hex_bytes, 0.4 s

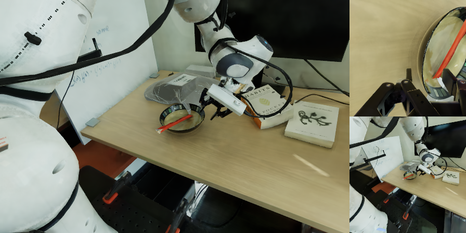R 69 511 703, -50 84 21, -77 -54 34, 50. Camera 602, -7 58 81, 99 12 0

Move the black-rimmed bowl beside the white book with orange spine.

7FB7F78FD8127F38096EB
